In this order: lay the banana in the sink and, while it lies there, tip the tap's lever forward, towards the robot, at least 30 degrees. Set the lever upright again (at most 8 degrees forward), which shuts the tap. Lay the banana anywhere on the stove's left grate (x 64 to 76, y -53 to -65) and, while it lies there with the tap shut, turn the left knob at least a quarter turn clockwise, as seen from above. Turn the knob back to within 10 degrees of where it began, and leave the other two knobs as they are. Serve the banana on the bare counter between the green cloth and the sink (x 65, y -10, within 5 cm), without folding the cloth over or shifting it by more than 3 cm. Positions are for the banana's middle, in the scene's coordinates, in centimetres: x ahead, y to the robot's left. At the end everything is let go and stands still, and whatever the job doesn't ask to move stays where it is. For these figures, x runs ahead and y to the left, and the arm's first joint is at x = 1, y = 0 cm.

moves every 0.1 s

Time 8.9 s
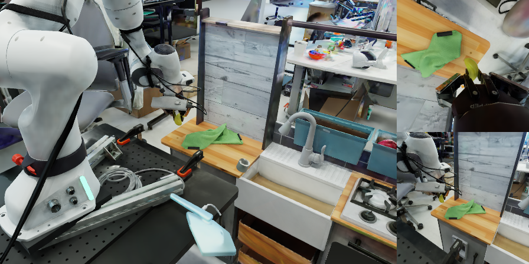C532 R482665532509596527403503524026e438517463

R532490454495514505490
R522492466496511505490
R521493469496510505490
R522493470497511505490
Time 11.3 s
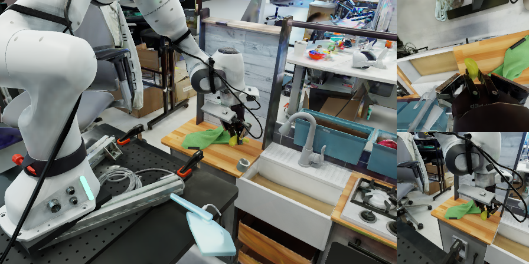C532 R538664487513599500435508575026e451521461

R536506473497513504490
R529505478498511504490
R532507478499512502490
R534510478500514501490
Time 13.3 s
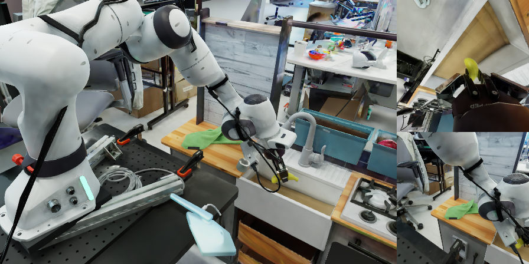C532 R579690466538592500493503600026e472558454

R513535502503502499490
R512531500503501500490
R513526500e512528483
R513521499
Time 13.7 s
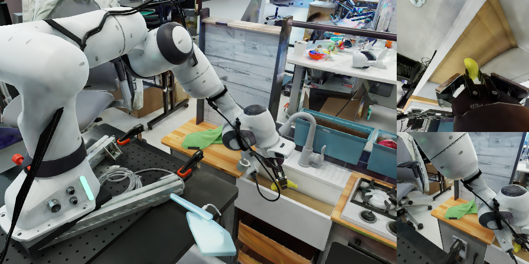C532 R580699466538592500494502600026e473567452

R512517499
R510512499
R507511500
R506510499
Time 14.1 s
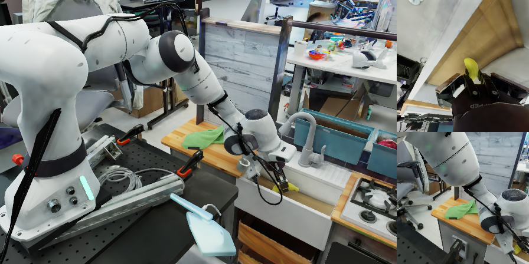C532 R582702466539592501494502600026e474571450

R506511499e511508487
R506512498e511509486
R506511497
R506508496
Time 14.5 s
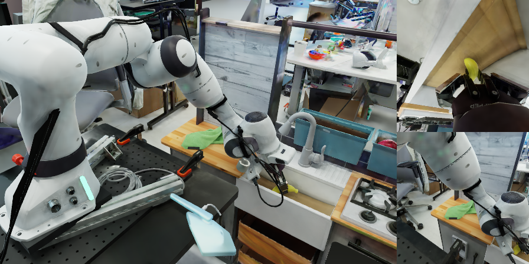C532 R582705466539592501493502600026e475573448

R505505497
R504503498
R504502498
R504502498
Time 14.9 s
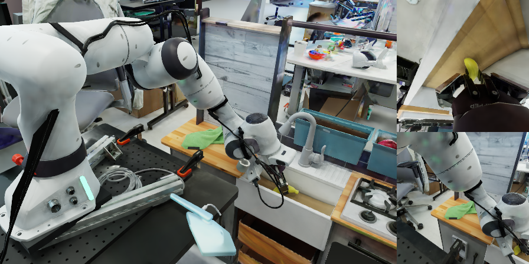C532 R583706466539592501494501600026e476574447

R503501498
R501501499
hold
R498501501
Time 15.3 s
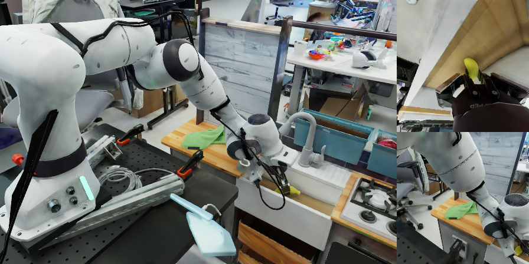C532 R584706466539592502495500600026e477574446

R498501501
R498501500
R498501500
R498501500
R498501500
R498501500
R498501500
R498501500499500500516
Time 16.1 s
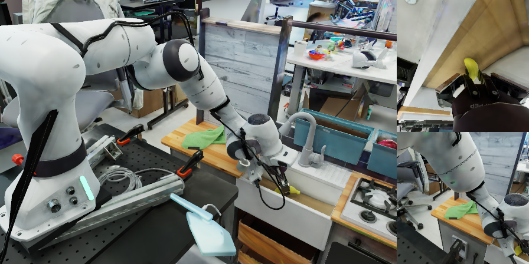C532 R584706466538592502495500600026e477574446

R498501500499500500516
R498501500499500500516
R499500499499500500510
R502498498
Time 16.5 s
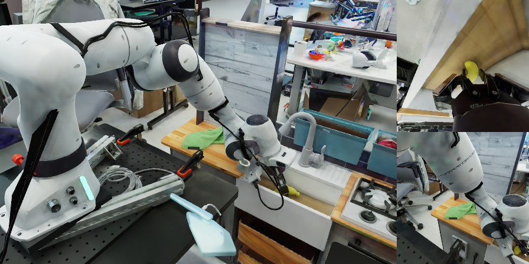C532 R582707466538592502494500600042e477574446

R503496498
R503497498
R502498499
hold
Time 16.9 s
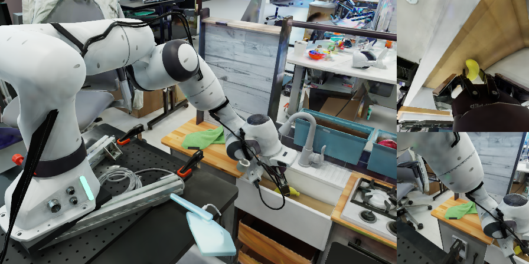C532 R583706466539592501494501600042e477574446

hold
hold
hold
R498485499
R496471499501501500500
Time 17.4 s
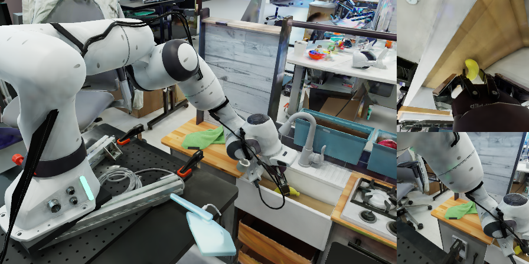C532 R584705466539592501495501600042e477573446

R495448498507505501500
R492429497513509502500
R493418497518513503500
R495412497521514505500
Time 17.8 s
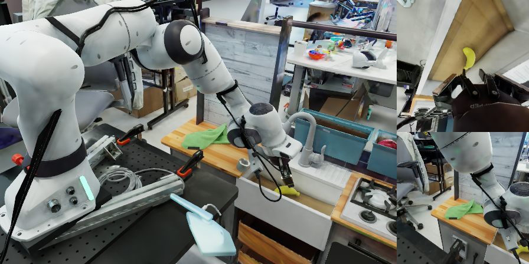C532 R586690466540591507505489599042e481558446

R504411497523514505500
R511414496523514505500
R518418496523514505500
R521423498523514505500
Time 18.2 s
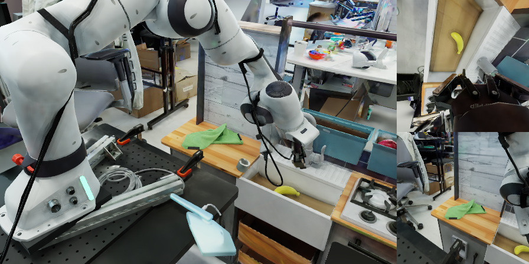C532 R594667464540589521522468592042e487538438

R527435504523514505500
R532445509523515506500
R533469517520513506500
R534488521517511506500
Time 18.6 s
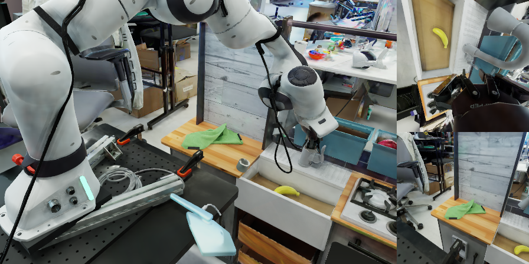C532 R604652466539585534537451579042e490530432

R533502520512508504500
R528515517508505503500
R524521514505503501500
R520522511503501500500
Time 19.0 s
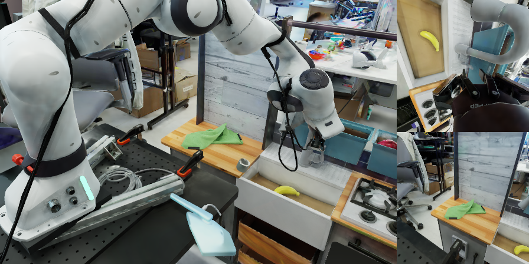C532 R609654471537584539543447573042e492537431

R517515507
R515511506
R514507504
R513507504
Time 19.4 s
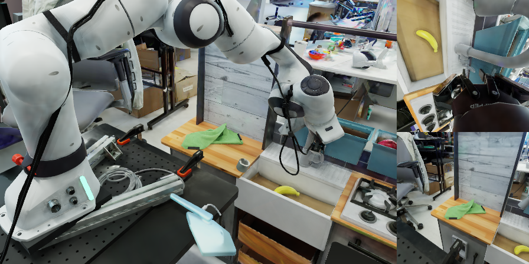C532 R611658472537584539544447573042e493543431

R512507503
R511508503
R511508503
R510506502
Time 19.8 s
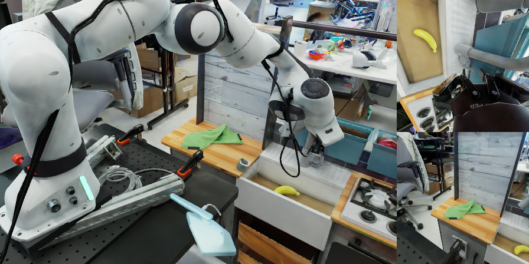C532 R612661473537584539544447573042e493547431

R510503501
R509500500
R509499500
R508498499
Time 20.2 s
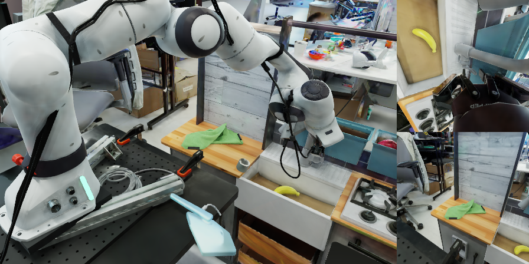C532 R613662474537584539543447573042e493548431

R508498499
R506499499
R504499500
hold
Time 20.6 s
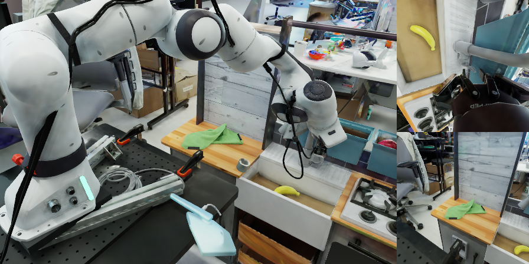C532 R615661473538583540543446572042e494549430

R500500502
R499500503
R499500502
hold
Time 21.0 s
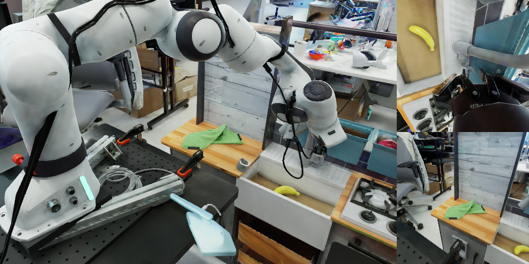C532 R614662474538583540543446572042e494550430

hold
hold
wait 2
R494502494500501500486
R489503489500501500486
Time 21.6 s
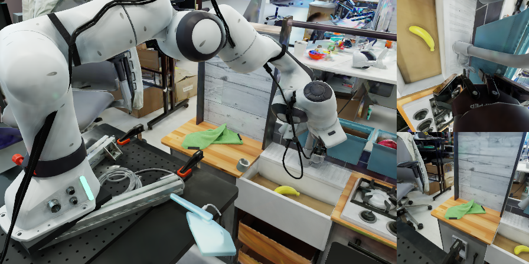C532 R614662473538583541543445572035e494550429

R486505485500500499489
R484504483
R483502484
R483499486
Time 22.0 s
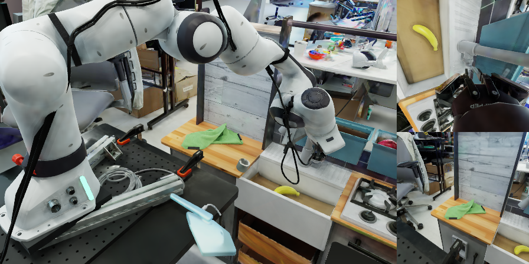C532 R613665470539583541543444571028e495549428

R483497488
R482497489
R482497489
R483497489
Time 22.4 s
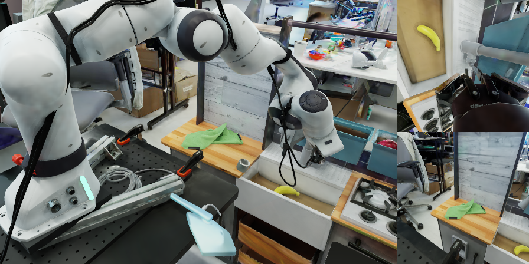C532 R611665468539582541543444571028e495548427

R485496491
R487496492
R488495494
R489495495
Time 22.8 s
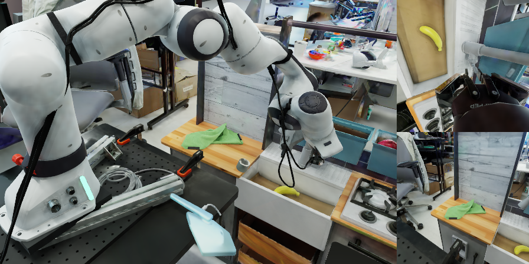C532 R610666467539583541543444571028e495546427

R489495495
R489495495
R489496495
R490499495
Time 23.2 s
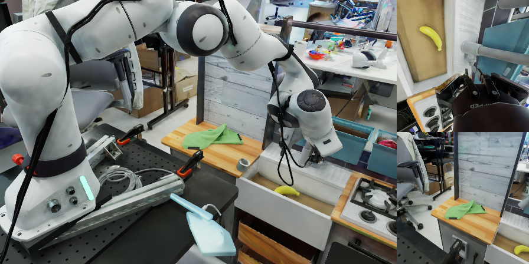C532 R610664467539582542542444571028e495544427

R491503496
R493505497
R496505498
R499504500
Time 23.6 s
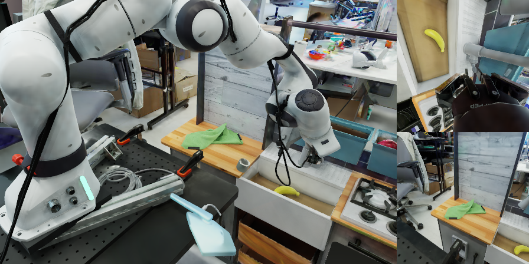C532 R607664465538583541543445572028e495542427

R501502501
R502501501
R502501501
R503501501
R503501500
R503501500
R503501500
R503501500
R503501500
R507497505
R512494511
R511494511
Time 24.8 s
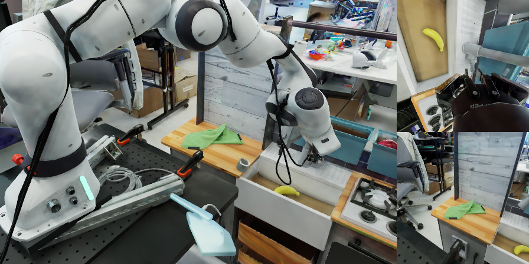C532 R609662467539583540543445572028e495542427

R511496514
R510499514
R510501513
R508502511
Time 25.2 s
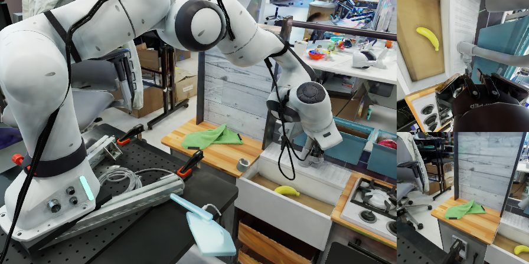C532 R611660470540582540542445572028e494543429

R508503510
R508503509
R508503510
R508503510
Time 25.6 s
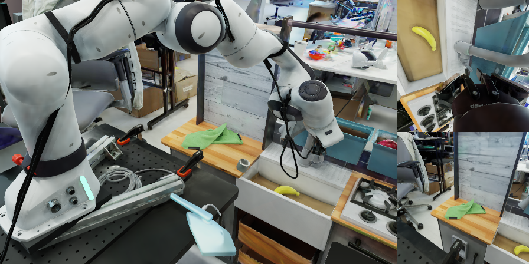C532 R613660472540582540542445572028e494545430

R507503510
R505504508
R504505505
R502505503
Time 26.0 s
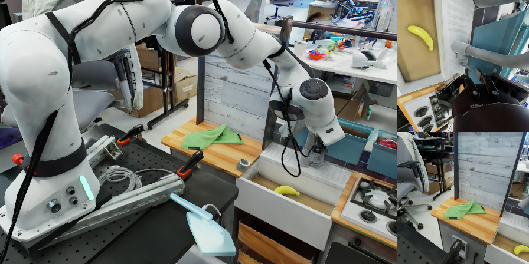C532 R614659474540582540542444572028e493547430

R502505502
R501505502
R501504502
R501504501
